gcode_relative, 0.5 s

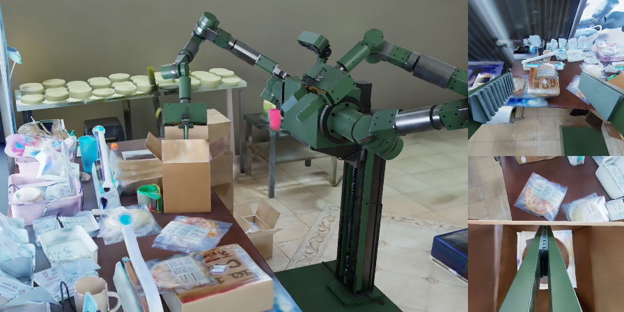R 486 -75 252, 14 48 -87, 96 -27 1, 0. L 342 478 505, 79 0 -62, 2 -100 2, 86. Camera 946 1676 868, -32 -88 -34, -94 34 0

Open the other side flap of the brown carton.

T1 G91 G1 X7.8 Y27.1 Z-3.7
